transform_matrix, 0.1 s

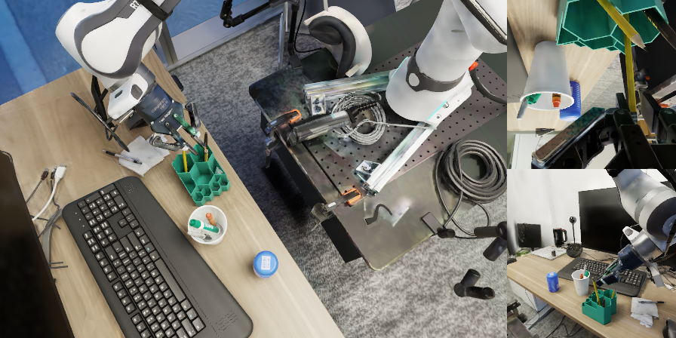R 566 -109 166, -32 63 -71, -92 -39 6, 21. Camera 607 241 863, -17 -32 -93, -88 48 0
matrix: 0.239 -0.918 -0.317 0.566 -0.672 -0.392 0.628 -0.109 -0.701 0.063 -0.711 0.166; gripper: 0.021

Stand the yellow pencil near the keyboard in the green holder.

matrix: 0.248 -0.914 -0.322 0.578 -0.686 -0.400 0.608 -0.122 -0.684 0.070 -0.726 0.183; gripper: 0.025
